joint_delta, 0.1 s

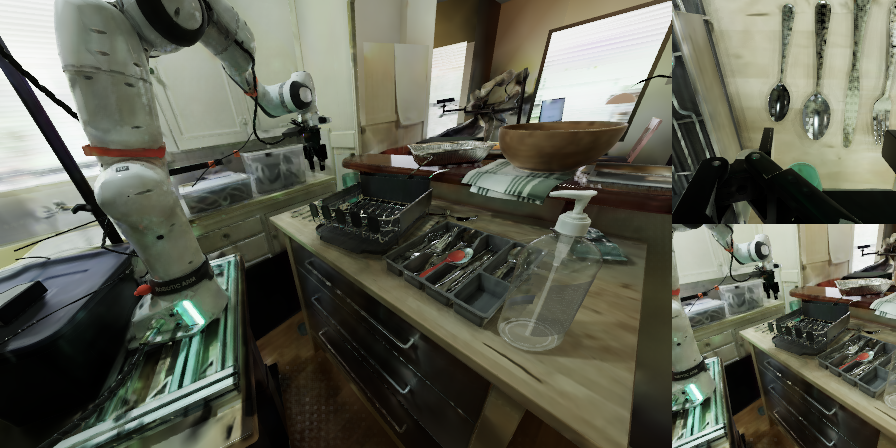R joints 16 11 21 -110 -8 120 26, 485 351 200, 2 -3 -100, -26 97 -4, 76. Camera 215 -554 383, 30 85 -43, 92 -38 -11

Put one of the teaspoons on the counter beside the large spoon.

R494498503500523504481508
